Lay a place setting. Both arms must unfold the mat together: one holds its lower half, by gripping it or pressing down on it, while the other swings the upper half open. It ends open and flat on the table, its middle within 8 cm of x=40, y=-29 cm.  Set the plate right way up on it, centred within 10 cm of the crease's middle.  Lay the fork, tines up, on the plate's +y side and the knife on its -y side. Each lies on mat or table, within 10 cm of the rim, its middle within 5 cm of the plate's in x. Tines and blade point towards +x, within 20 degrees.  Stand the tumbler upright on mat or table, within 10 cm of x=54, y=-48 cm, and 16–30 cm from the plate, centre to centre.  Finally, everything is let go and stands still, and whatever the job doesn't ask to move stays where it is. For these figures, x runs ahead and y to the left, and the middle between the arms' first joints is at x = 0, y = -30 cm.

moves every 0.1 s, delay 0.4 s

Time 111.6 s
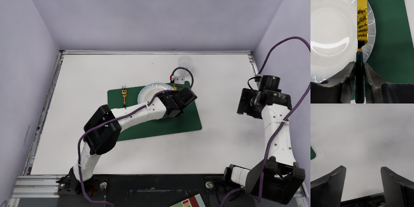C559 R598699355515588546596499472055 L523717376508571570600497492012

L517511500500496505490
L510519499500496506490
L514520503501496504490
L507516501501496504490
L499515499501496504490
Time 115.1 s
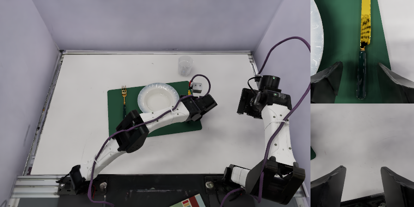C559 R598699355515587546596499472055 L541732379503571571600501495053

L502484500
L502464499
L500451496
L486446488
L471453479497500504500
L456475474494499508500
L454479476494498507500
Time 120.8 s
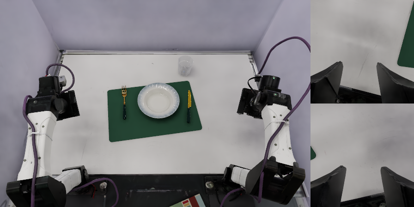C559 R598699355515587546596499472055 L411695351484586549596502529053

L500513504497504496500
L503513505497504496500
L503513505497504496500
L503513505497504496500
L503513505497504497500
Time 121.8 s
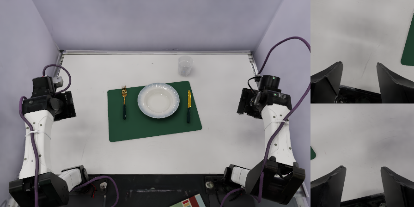C559 R598699355515587546596499472055 L408696351486587548596500527053

hold
hold
hold
hold
hold
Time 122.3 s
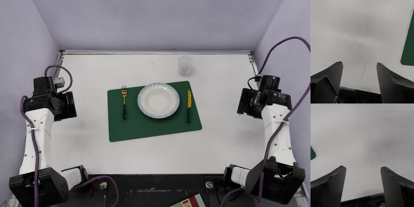C559 R598699355515587546596499472055 L408698351489587547597499525053

hold
hold
hold
hold
hold
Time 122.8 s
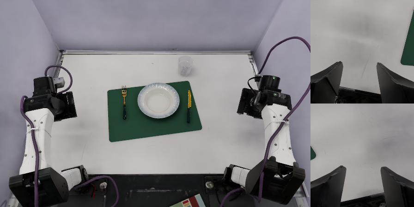C559 R598699355515587546596499472055 L408698351489588547597499525053

hold
hold
hold
hold
hold
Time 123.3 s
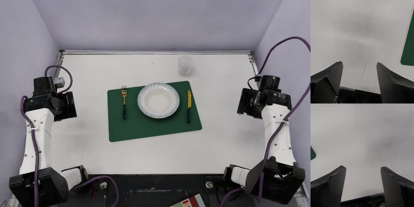C559 R598699355515587546596499472055 L408698351489588547597499525053

done
